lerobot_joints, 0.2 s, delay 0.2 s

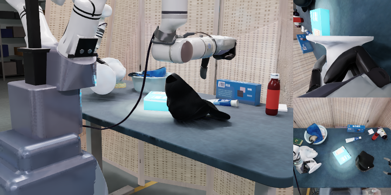R joints 4 -57 3 -96 -93 87 4, 325 -393 224, 46 50 -73, 83 5 55, 102, tips -11 68 146, -16 158 149, -24 77 90, -37 79 78, -57 77 76. L joints -72 -69 -23 -56 -120 84 58, 366 244 119, 41 -61 -68, -39 55 -74, 73, tips 7 80 137, 20 140 151, 24 78 82, 34 88 69, 51 86 60. Camera -539 -940 333, 70 68 -21, 70 -71 0
{"right_j1.pos": 4.4, "right_j2.pos": -57.2, "right_j3.pos": 2.7, "right_j4.pos": -96.3, "right_j5.pos": -93.1, "right_j6.pos": 86.7, "right_j7.pos": 4.2, "right_grip.pos": 100, "right_thumb_x.pos": -10.7, "right_thumb_y.pos": 68.2, "right_thumb_z.pos": 145.8, "right_index_x.pos": -16.2, "right_index_y.pos": 158.1, "right_index_z.pos": 149.5, "right_middle_x.pos": -23.8, "right_middle_y.pos": 77.0, "right_middle_z.pos": 90.0, "right_ring_x.pos": -36.5, "right_ring_y.pos": 79.3, "right_ring_z.pos": 78.1, "right_little_x.pos": -56.7, "right_little_y.pos": 76.8, "right_little_z.pos": 76.3, "left_j1.pos": -72.5, "left_j2.pos": -69.0, "left_j3.pos": -22.8, "left_j4.pos": -55.5, "left_j5.pos": -120.5, "left_j6.pos": 84.3, "left_j7.pos": 58.1, "left_grip.pos": 74, "left_thumb_x.pos": 7.4, "left_thumb_y.pos": 80.0, "left_thumb_z.pos": 136.7, "left_index_x.pos": 20.5, "left_index_y.pos": 140.2, "left_index_z.pos": 150.7, "left_middle_x.pos": 24.4, "left_middle_y.pos": 77.9, "left_middle_z.pos": 82.5, "left_ring_x.pos": 34.2, "left_ring_y.pos": 88.0, "left_ring_z.pos": 69.4, "left_little_x.pos": 50.8, "left_little_y.pos": 85.8, "left_little_z.pos": 60.1}

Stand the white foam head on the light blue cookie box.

{"right_j1.pos": 4.4, "right_j2.pos": -57.2, "right_j3.pos": 2.7, "right_j4.pos": -96.3, "right_j5.pos": -93.1, "right_j6.pos": 86.7, "right_j7.pos": 4.2, "right_grip.pos": 100, "right_thumb_x.pos": -10.7, "right_thumb_y.pos": 68.2, "right_thumb_z.pos": 145.8, "right_index_x.pos": -16.1, "right_index_y.pos": 158.1, "right_index_z.pos": 149.5, "right_middle_x.pos": -23.8, "right_middle_y.pos": 77.0, "right_middle_z.pos": 90.0, "right_ring_x.pos": -36.5, "right_ring_y.pos": 79.3, "right_ring_z.pos": 78.1, "right_little_x.pos": -56.7, "right_little_y.pos": 76.8, "right_little_z.pos": 76.3, "left_j1.pos": -68.2, "left_j2.pos": -62.8, "left_j3.pos": -25.3, "left_j4.pos": -67.0, "left_j5.pos": -114.5, "left_j6.pos": 69.2, "left_j7.pos": 63.7, "left_grip.pos": 27, "left_thumb_x.pos": 7.4, "left_thumb_y.pos": 79.5, "left_thumb_z.pos": 137.1, "left_index_x.pos": 20.5, "left_index_y.pos": 140.1, "left_index_z.pos": 150.7, "left_middle_x.pos": 24.2, "left_middle_y.pos": 78.0, "left_middle_z.pos": 82.1, "left_ring_x.pos": 34.2, "left_ring_y.pos": 88.0, "left_ring_z.pos": 69.4, "left_little_x.pos": 50.8, "left_little_y.pos": 85.8, "left_little_z.pos": 60.1}
